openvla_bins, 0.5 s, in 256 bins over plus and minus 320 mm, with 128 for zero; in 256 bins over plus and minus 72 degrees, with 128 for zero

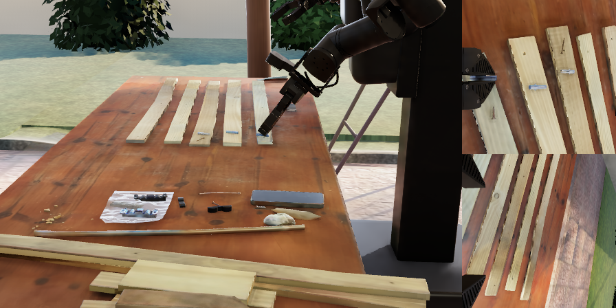R 161 -481 2537, -78 63 -6, -30 -29 91, 108. L 94 -68 1911, -54 74 40, 32 -26 91, 7. Camera 516, 1 -96 -29

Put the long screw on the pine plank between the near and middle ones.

128 128 128 128 128 128 255 128 128 128 128 129 128 47
